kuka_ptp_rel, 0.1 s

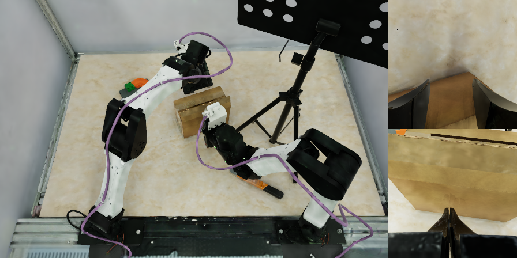R joints 51 100 39 46 22 5, 330 9 88, 84 46 -27, 48 -88 1, 0. L joints -31 130 117 -41 -10 -42, 488 23 105, 58 -14 -81, 17 -94 28, 52. Camera -158 16 950, 48 3 -87, 0 -100 -3

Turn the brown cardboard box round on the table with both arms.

R: PTP_REL {A1 0.08, A2 -0.23, A3 0.02, A4 -0.07, A5 0.18, A6 -0.07}
L: GRIP(51.6)
